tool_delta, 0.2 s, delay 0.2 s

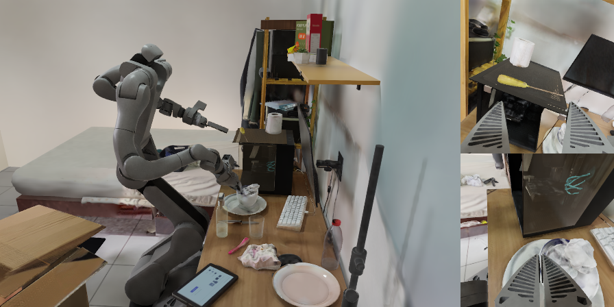R 40 776 1609, 38 70 60, 90 -12 -43, 5. L -22 535 1818, 93 37 -9, 4 -33 -94, 119. Camera 862, 0 34 94, 100 0 0

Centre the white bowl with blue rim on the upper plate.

R484501479522505475495
